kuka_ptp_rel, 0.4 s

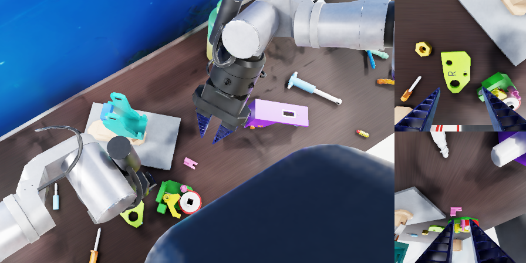R joints -64 -58 75 -82 -111 61 -4, 322 -140 69, -20 40 -89, -87 -49 -2, 28. L joints -72 43 -82 -105 69 74 4, 290 82 57, 1 0 -100, 5 -100 0, 73. Camera 136 6 878, 25 -15 -96, -52 -85 0

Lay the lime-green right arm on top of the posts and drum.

R: GRIP(28.5)
L: PTP_REL {A1 0.46, A2 0.10, A3 -0.03, A4 2.03, A5 0.69, A6 -0.57, A7 1.56}
L: GRIP(74.2)
